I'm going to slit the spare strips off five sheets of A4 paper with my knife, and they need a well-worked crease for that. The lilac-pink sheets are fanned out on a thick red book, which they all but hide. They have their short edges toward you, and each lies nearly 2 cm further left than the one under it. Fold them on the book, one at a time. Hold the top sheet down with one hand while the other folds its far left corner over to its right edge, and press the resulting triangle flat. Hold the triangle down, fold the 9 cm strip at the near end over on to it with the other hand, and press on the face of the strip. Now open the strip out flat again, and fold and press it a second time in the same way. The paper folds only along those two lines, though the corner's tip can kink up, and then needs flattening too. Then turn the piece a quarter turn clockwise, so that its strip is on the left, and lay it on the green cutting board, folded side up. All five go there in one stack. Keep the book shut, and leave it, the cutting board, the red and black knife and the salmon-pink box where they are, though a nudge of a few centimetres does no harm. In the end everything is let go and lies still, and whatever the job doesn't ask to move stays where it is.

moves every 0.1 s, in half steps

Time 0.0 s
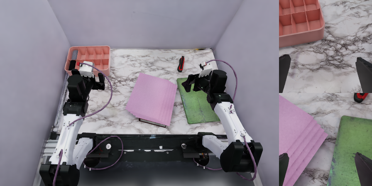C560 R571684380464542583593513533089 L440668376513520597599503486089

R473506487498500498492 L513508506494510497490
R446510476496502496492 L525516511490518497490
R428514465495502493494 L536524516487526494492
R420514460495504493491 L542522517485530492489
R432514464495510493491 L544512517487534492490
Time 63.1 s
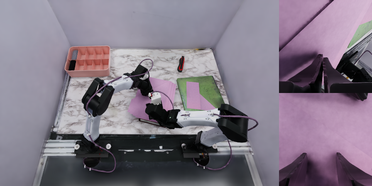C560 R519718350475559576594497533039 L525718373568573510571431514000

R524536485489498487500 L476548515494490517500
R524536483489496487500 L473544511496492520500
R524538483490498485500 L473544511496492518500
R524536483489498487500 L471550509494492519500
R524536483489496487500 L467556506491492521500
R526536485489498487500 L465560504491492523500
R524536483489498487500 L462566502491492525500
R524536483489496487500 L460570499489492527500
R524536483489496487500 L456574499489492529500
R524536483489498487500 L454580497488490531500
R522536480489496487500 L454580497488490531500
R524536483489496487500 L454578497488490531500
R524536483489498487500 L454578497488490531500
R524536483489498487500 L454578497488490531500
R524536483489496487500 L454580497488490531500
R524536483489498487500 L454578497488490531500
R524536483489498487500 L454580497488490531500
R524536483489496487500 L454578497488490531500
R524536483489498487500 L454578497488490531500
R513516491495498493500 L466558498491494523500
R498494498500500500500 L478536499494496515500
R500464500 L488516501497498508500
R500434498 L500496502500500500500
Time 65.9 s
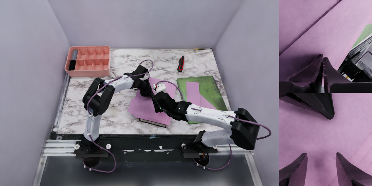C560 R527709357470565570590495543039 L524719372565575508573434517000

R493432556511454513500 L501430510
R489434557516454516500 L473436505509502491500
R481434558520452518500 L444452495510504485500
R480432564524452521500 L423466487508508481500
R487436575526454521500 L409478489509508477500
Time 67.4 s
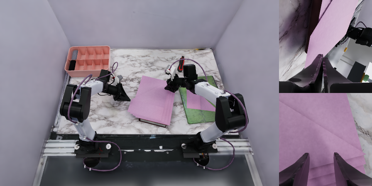C560 R541709388430558541548496588033 L485714363585552505551415510000

R478498514507482507500 L434516446509520473500
R479504510503486506500 L459532457507516479500
R482506514501490506500 L482552468502512484500
R482504516501492506500 L503562472499508490500
R484498518501494506500 L510560485501506492500
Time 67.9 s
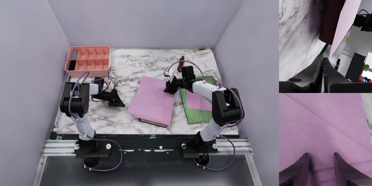C560 R540717387428560534543501590033 L477722356590544500544410505000

R484494520503494506500 L510536497505504493500
R486500516502496504500 L507516505507504493500
R493510507498498502500 L504504504505502493500
R498518500494500499500 L504500500501500494500
R501524494492500497500 L502500498499500494500
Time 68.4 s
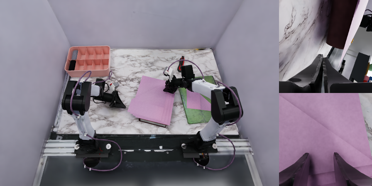C560 R540717388427560533542502591032 L478725356590543501543410501000

R503530490490500497500 L502500496497500494500
R505534489489500495500 L502498496496502496500
R506538485487502494500
R508544483485502492500
R511548479483502492500
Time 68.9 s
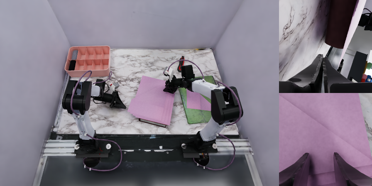C560 R540717388427559533542502591032 L478725356591541501541409501000

R511550477481502492500
R511550477481502492500
R511548479483502492500
R511548477483504490500
R511548479483504490500 L500500504
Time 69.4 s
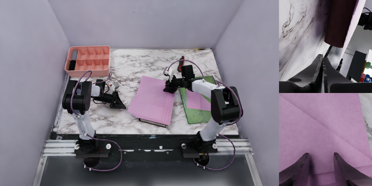C560 R540717388426559533542502591032 L478725355591541500541409502000

R511550477483504490500 L499500506
R511548479483504490500 L499500506
R511550479483504490500 L499500506
R511550479483504490500
R511550479483504490500
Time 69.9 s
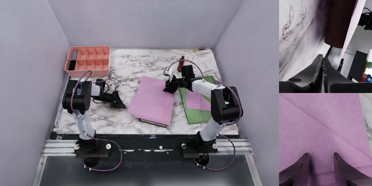C560 R540717388426559533542502591032 L478725356591541500541409501000

R511550477481504490500
R511550477481504490500
R511548479483504490500
R511548477483504490500 L527504493
R511548479483504490500 L554506486
R511548477483504490500 L552504484
R511550477481504490500 L533500490
R511548477483504490500 L507488511504492502500
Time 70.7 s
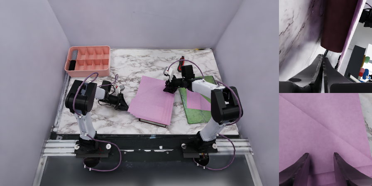C560 R540717388426559533542502591032 L486726352592540495540408502000

R511550477483504490500 L494484515506492503500
R511550477481504490500 L493476509504492502500
R511550477481504490500 L493466509505494505500
R511548477483504490500 L495454507504494504500
R511548479483504490500 L495446507504494504500
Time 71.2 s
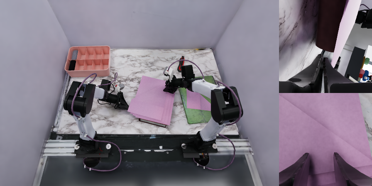C560 R540717388426559533542502591032 L486723353592540496540408502000

R511548479483504490500 L502440516504494504500
R511550477481504490500 L508434521502494504500
R511548477483504490500 L516434534502494504500
R511550477481504490500 L521436541499494506500
R511550477483504490500 L528446550499494508500
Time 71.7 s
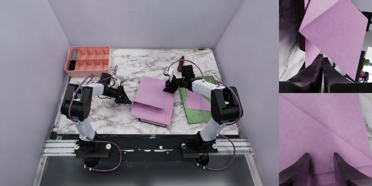C560 R540717388426559533542502591032 L488712359592539498539408500000

R511550479483504490500 L532454554499492510500
R511550477483504490500 L531474558497490510500
R511548477481504490500 L531494560495488511500
R511548477483504490500 L535518559493488511500
R511550477481504490500 L542530557495488511500
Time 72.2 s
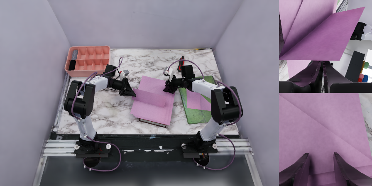C560 R540717388426559533542502591032 L495707368591541499542409502000

R511550477481504490500 L562526541502488520500
R511550477483504490500 L577516529506488531500
R511548477483504490500 L564506522509488527500
R511548479483504490500 L566502524510486531500
R511548477483504490500 L563510526508482537500
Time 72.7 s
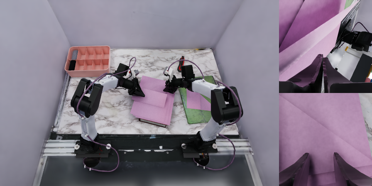C560 R540717388426559533542502591032 L508710370585553499553415500000

R511550477481504490500 L547510528506482533500
R511550477481504490500 L558514519506484537500
R511550477483504490500 L561522513503482541500
R511550477483504490500 L545522515502482534500
R511548479483504490500 L524534515499484528500
